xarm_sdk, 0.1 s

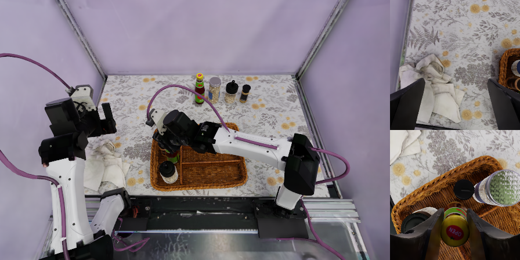R 216 139 188, 35 70 -62, 90 -44 1, 31. L 246 357 277, 81 10 -58, 12 -99 -1, 85. Camera -121 12 855, 50 2 -86, 1 -100 -2
right.set_servo_cartesian([216.3, 138.7, 187.7, 179.2, -51.3, 64.6])
right.set_gripper_position(305)
left.set_servo_cartesian([246.3, 357.1, 276.8, -179.5, -54.3, 6.5])
left.set_gripper_position(847)

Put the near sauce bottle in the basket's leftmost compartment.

right.set_servo_cartesian([210.9, 136.0, 179.5, 179.0, -50.2, 65.2])
right.set_gripper_position(174)
left.set_servo_cartesian([246.2, 357.1, 276.6, -179.5, -54.3, 6.4])
left.set_gripper_position(848)
